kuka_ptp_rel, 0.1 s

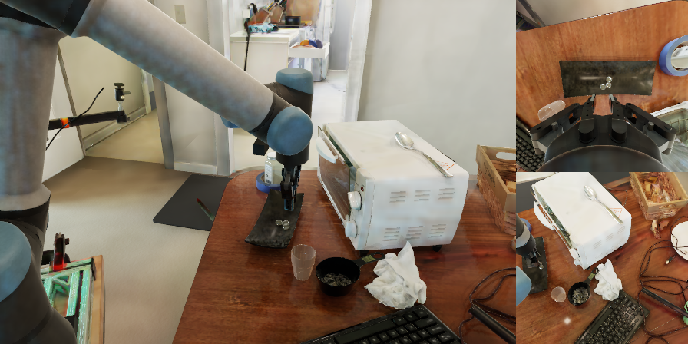R joints -176 -71 108 -128 -88 -140, 546 183 101, 1 3 -100, 58 82 3, 28. Camera 231 -472 542, 30 84 -45, 94 -34 -1

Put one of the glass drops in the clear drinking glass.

PTP_REL {A1 0.07, A2 0.10, A3 -0.18, A4 0.23, A5 -0.08, A6 0.08}
GRIP(28.0)
